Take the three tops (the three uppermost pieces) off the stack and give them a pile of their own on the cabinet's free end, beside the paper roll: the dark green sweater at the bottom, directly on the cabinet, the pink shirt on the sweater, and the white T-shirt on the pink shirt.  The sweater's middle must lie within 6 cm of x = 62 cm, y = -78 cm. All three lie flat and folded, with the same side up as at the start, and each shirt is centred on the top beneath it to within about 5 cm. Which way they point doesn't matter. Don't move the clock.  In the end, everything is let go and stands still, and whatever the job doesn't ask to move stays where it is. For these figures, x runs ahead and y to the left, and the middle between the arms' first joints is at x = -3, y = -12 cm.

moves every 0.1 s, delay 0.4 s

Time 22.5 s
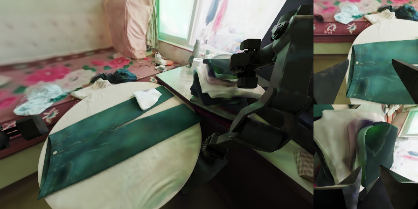C544 R595554361509569572507427568034 L390573295461566564585499552087

R501502504499500501500
R501502505
R501501505
R501501504499500500500
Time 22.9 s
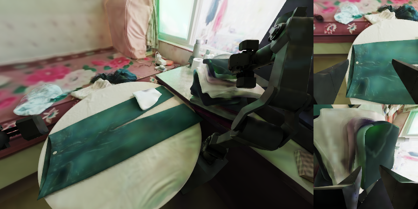C544 R595555362509569572507428569034 L390573295461566564585499552087

R501501504
R500502504
R500502504499499500500
R501501503
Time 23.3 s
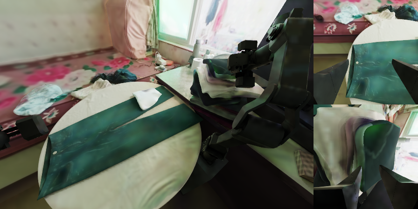C544 R595555364508570571507429570034 L390573295461566564585499552087

hold
hold
hold
hold
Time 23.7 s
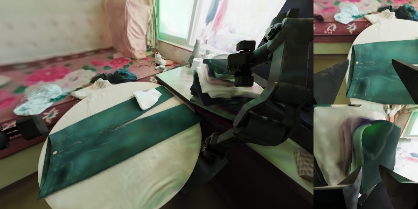C544 R595556365507571570507429570034 L390573295461566564585499552087

R500500500500500500466
R500500500500500500466
R500500500500500500482
R500500500500500500493
R500500500500500500493
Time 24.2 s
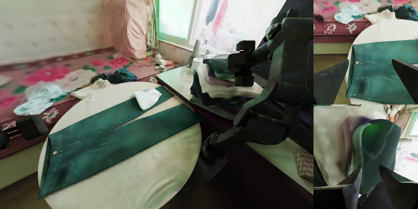C544 R595556365507571570507429571013 L390573295461566564585499552087

R500499500500500500493
hold
hold
hold
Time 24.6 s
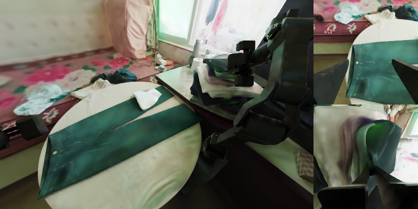C544 R595556365507571570507430571008 L390573295461566564585499552087

hold
R501497503502501500493
R504488509507502499493
R507474515514503497493
R508460520520504496493
R508447522525504496493
R507437520528503496493
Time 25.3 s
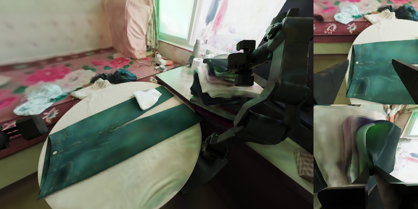C544 R596554367508569572507427568008 L390573295461566564585499552087

R503429515530502496493
R499425508531501496493
R495426501531499496493
R493432496528498497493
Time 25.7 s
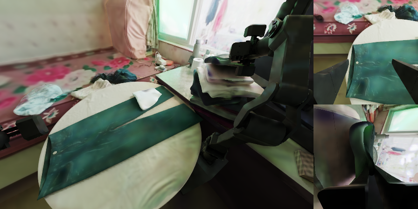C544 R600536376516542589505409542008 L390573295461566564585499552087

R491442492523498497493
R491455490518498498493
R493472493511498498493
R496487496505499499493
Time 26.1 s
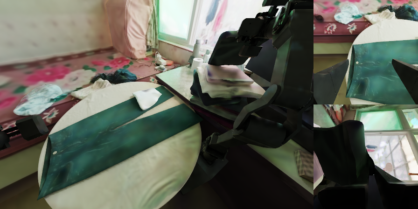C544 R599508378517502599500400502008 L390573295461566564585499552087

R498495498
R499497498
R499497498
R499497498
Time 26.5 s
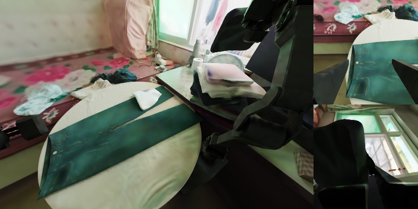C544 R597496376515486598498401486008 L390573295461566564585499552087

R498497498
R499498498
hold
hold
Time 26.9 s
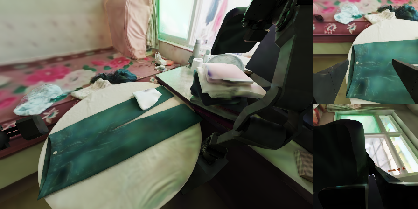C544 R597496376515486598498401486008 L390573295461566564585499552087

hold
hold
R501501508
R501504530500498500493
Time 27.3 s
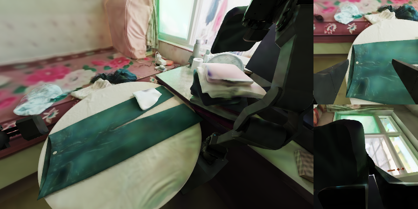C544 R597495376515485598498401485008 L390573295461566564585499552087

R498509558500496500493
R490519584500494501493
R475529599500493501493
R457539602500493500493
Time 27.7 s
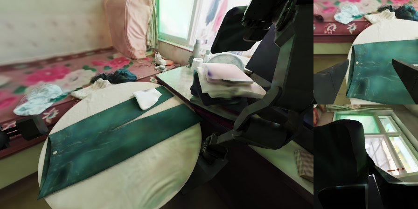C544 R597495380514485598498401485008 L390573295461566564585499552087

R444545595500494500493
R438546579500494501493
R443541558500495501493
R462526533
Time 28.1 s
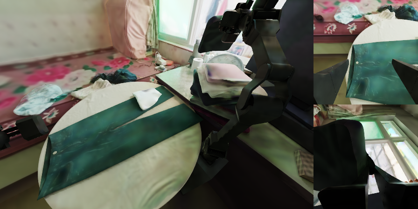C544 R588508418505486599500401486008 L390573295461566564585499552087

R485509512
R499499501
R501497499
R500498499
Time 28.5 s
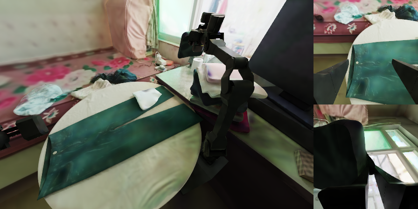C544 R565526444497487599502401487007 L390573295461566564585499552087

hold
hold
hold
R499508507500501500493
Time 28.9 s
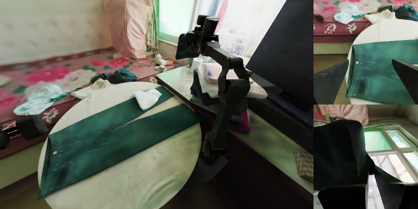C544 R565525444498486599501401486007 L390573295461566564585499552087

R493531525499505500493
R484562545497509500493
R477588552495513500493
R473596545495513499493
R476584531496512499493
